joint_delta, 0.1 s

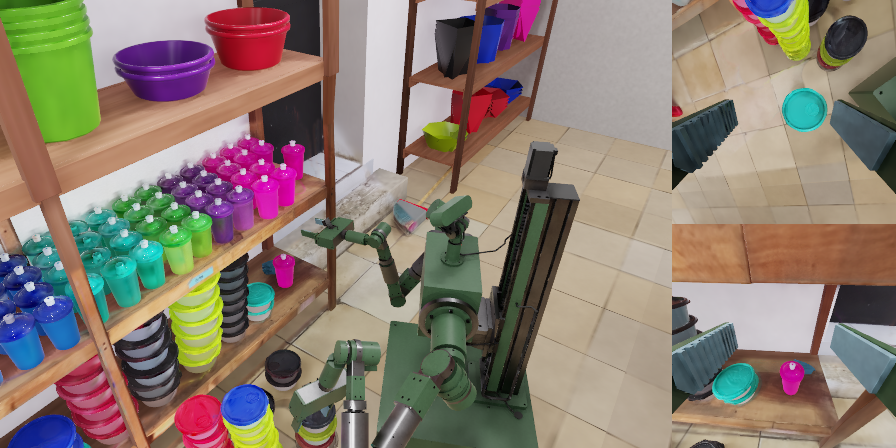R joints 123 -96 -99 -131 -33 84 8, 595 -347 405, 91 -38 -14, -38 -92 1, 86. L joints -145 -33 112 -143 -92 122 -27, 416 469 385, 28 -2 -96, -66 -73 -18, 86. Torso joints 182. Base. Head -33 28. Camera 211 1239 1535, 15 -81 -56, -98 -18 0

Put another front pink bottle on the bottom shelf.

R590460518500489566433500 B500500500
